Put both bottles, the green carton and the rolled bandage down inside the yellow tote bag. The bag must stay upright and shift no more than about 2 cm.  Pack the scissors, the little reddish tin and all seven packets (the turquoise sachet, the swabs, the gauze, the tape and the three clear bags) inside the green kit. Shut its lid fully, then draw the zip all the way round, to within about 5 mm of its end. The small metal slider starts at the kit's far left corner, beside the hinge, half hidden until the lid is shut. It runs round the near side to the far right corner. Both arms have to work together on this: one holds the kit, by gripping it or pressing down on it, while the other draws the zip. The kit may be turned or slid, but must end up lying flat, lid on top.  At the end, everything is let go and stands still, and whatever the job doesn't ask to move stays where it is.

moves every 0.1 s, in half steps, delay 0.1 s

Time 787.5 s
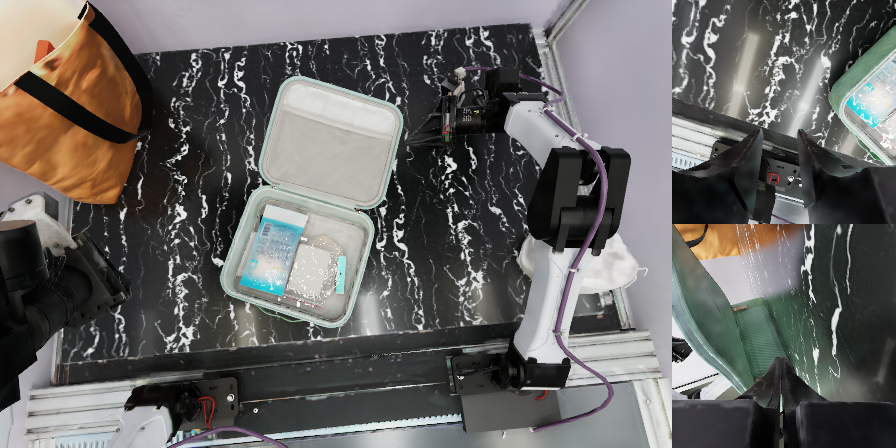C577 R535680341406533510532594488000 L419630262479587544590500544029

R477424510518494520500
R481420512520494520500
R479422510520494518500
R475424506518492518500
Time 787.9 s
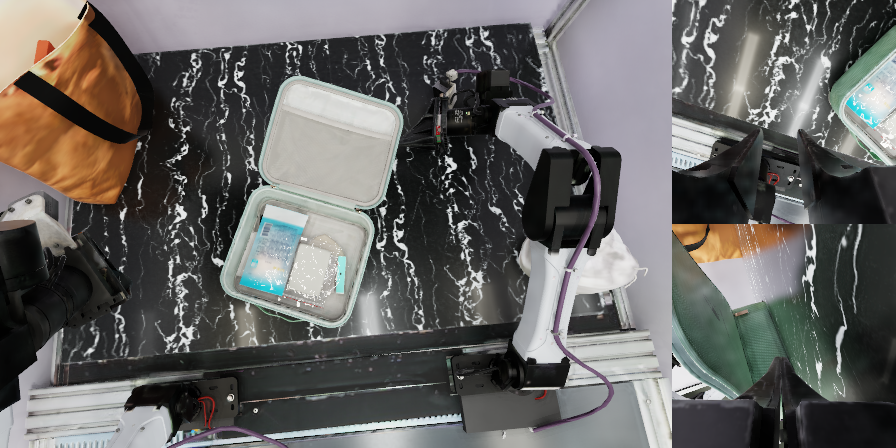C577 R532681342406532511531594487000 L419630262479587544590500544029

R472424501518492518500
R476424502518492518500
R484426502519492516500
R490426503519494516500
